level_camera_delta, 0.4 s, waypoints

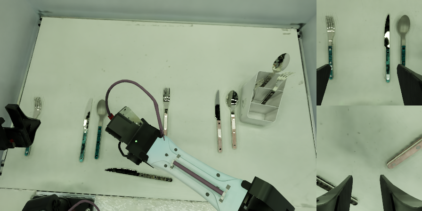R -31 687 61, -7 98 20, 73 -8 68, 36. L -346 481 102, 4 67 74, 100 -1 -5, 88. Camera 749, -1 96 28, 100 1 0

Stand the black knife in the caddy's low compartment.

R468490418487431492506 L500500500500500500501
